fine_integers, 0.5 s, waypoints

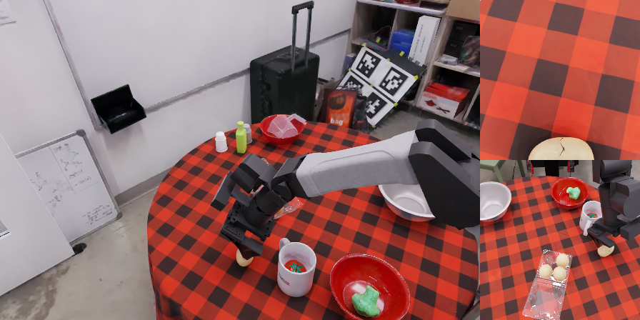R 540 188 72, 43 27 -86, 51 -86 -1, 74. Camera 196 496 699, 60 -50 -63, -67 -74 -5
54024,18775,7161,-27927,-7580,-7595,7400

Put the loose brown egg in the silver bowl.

55168,19525,3470,-28140,-7358,-7586,7400
